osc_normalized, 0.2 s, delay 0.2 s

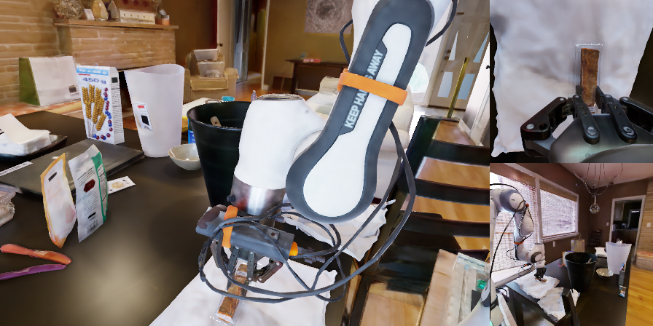R 396 163 46, 6 14 -99, 94 33 11, 26. Camera 156 492 471, 53 -74 -41, -80 -60 4

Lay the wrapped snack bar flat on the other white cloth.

[0.004, 0.005, -0.007, 0.003, 0.005, 0.006, 0.86]
